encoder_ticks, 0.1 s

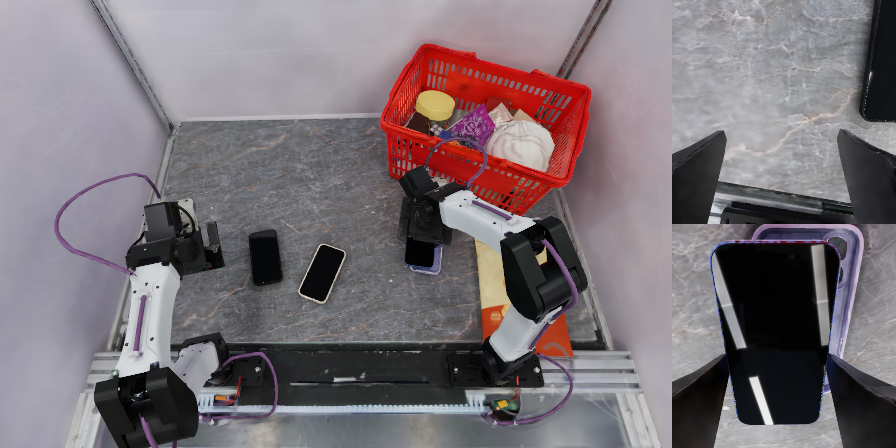R joints 26 100 64 -40 14 35, 308 -169 52, 33 -8 -94, -18 -98 2, 72. L joints 12 57 45 -48 0 0, 215 353 126, 49 11 -87, 21 -98 0, 81. Camera -155 11 968, 49 3 -87, 1 -100 -3
2349,3181,2780,1598,2203,2449,72,2186,2691,2555,1505,2045,2053,81

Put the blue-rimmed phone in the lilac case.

2333,3170,2754,1620,2201,2436,60,2186,2691,2555,1505,2045,2053,82
